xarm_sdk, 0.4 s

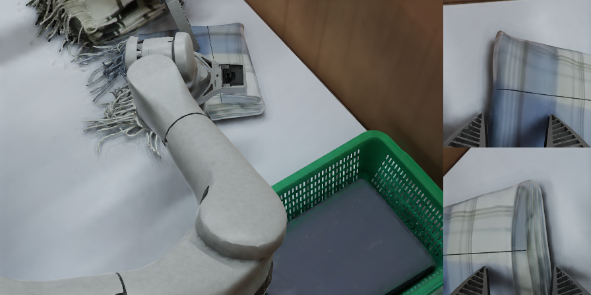R 526 133 48, 36 28 -89, -46 -78 -43, 65. L 585 272 49, 12 -48 -87, -34 -84 42, 64. Camera 141 -482 1079, 29 43 -85, 82 -57 0
right.set_servo_cartesian([526.4, 132.6, 47.6, -154.3, -8.6, -35.0])
right.set_gripper_position(461)
left.set_servo_cartesian([584.7, 271.9, 49.3, 154.5, -15.0, -14.8])
left.set_gripper_position(456)

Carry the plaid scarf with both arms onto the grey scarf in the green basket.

right.set_servo_cartesian([534.0, 122.5, 111.2, -153.8, -8.3, -32.4])
right.set_gripper_position(436)
left.set_servo_cartesian([580.9, 253.5, 111.1, 152.9, -15.3, -11.9])
left.set_gripper_position(430)
